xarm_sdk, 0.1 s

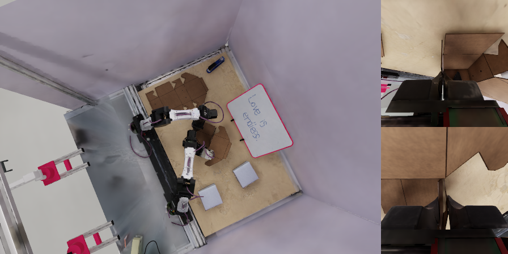R 278 -8 37, 36 -43 -82, -75 -66 1, 19. L 321 126 64, -17 -17 -97, 66 -75 2, 2. Camera 236 43 1490, 4 8 -100, 89 -45 0
right.set_servo_cartesian([278.2, -8.1, 37.3, 179.0, -34.4, -48.1])
right.set_gripper_position(178)
left.set_servo_cartesian([321.4, 126.4, 64.0, 179.1, 14.0, 41.2])
left.set_gripper_position(17)

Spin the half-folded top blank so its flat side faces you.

right.set_servo_cartesian([280.1, -6.1, 38.8, 179.8, -34.7, -48.5])
right.set_gripper_position(0)
left.set_servo_cartesian([321.4, 126.4, 64.0, 179.0, 14.0, 41.1])
left.set_gripper_position(0)
